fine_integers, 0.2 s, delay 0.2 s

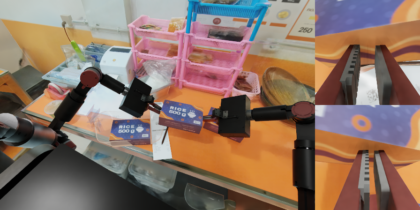R 537 25 126, 8 77 -63, 92 19 34, 4. L 494 220 124, 30 -75 -59, -95 -21 -22, 11. Base. Head 27 46. Camera 99 25 608, 62 32 -72, 45 -89 0
53662,2547,12566,-14345,-20638,-10472,414,49395,22027,12361,18530,-16650,11321,1142,0,0,0,4693,8010

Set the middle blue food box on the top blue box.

49672,10073,12318,-13479,-20856,-10182,316,44142,29229,12112,19243,-16208,11483,1073,-7,10,-5,4693,8010
